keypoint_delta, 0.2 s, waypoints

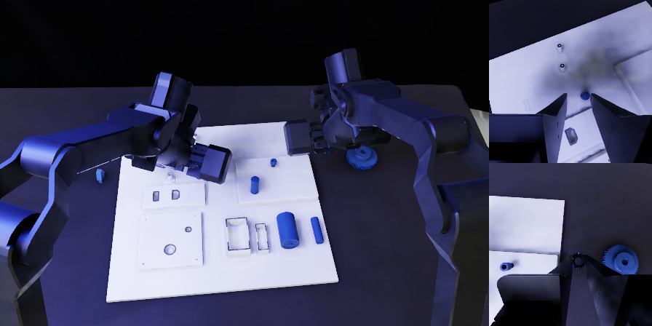R 162 652 607, -7 87 49, 99 0 15, 13. L -106 654 562, 16 85 51, 95 1 -32, 29. Camera 713, 0 76 65, 100 0 0

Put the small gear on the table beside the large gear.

R511529499507499502498499499 L514502507498504491507505490
